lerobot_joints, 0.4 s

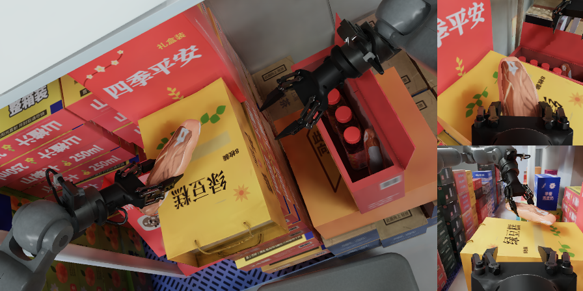R joints 55 39 -111 78 94 20 -78, 470 -100 83, -19 93 -33, 98 20 -1, 72. L joints 119 14 -88 -119 -84 36 18, 458 138 60, 42 -64 -64, -82 -58 4, 60. Camera 76 -224 890, 42 26 -87, -20 -91 -36
{"right_j1.pos": 55.2, "right_j2.pos": 39.4, "right_j3.pos": -110.5, "right_j4.pos": 77.9, "right_j5.pos": 93.6, "right_j6.pos": 19.6, "right_j7.pos": -77.9, "right_grip.pos": 80, "left_j1.pos": 118.5, "left_j2.pos": 14.0, "left_j3.pos": -88.4, "left_j4.pos": -118.9, "left_j5.pos": -83.7, "left_j6.pos": 36.2, "left_j7.pos": 17.8, "left_grip.pos": 67}

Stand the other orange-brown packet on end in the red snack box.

{"right_j1.pos": 54.6, "right_j2.pos": 39.0, "right_j3.pos": -109.7, "right_j4.pos": 78.0, "right_j5.pos": 93.3, "right_j6.pos": 19.4, "right_j7.pos": -77.7, "right_grip.pos": 81, "left_j1.pos": 122.5, "left_j2.pos": 30.4, "left_j3.pos": -88.4, "left_j4.pos": -109.0, "left_j5.pos": -75.3, "left_j6.pos": 23.2, "left_j7.pos": 38.6, "left_grip.pos": 23}
